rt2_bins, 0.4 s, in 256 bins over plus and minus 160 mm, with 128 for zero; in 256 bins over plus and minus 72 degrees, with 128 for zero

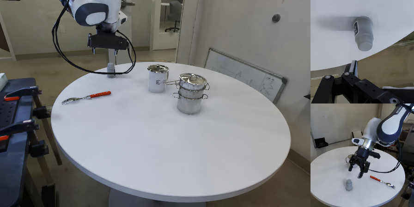R 486 282 124, 2 55 -84, -98 18 9, 88. Camera 311 -599 393, 39 76 -52, 90 -43 6

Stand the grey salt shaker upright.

0 130 127 132 127 127 128 0
